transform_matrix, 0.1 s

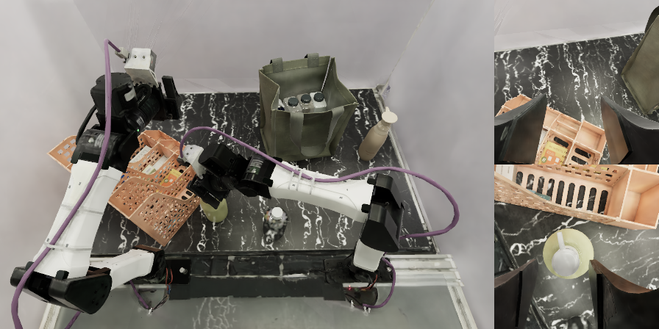R 191 133 179, 28 65 -70, 92 -40 -1, 55. L 360 222 375, 95 -19 -25, -18 -98 4, 57. Camera -125 10 846, 51 2 -86, 0 -100 -2
right matrix: 0.288 0.915 0.281 0.191 0.642 -0.402 0.652 0.133 0.710 -0.007 -0.704 0.179; gripper: 0.055
left matrix: 0.255 -0.183 0.950 0.360 -0.005 -0.982 -0.188 0.222 0.967 0.043 -0.251 0.375; gripper: 0.057

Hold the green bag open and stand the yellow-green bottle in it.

right matrix: 0.288 0.912 0.292 0.194 0.632 -0.410 0.658 0.136 0.720 -0.005 -0.694 0.149; gripper: 0.056
left gripper: 0.058
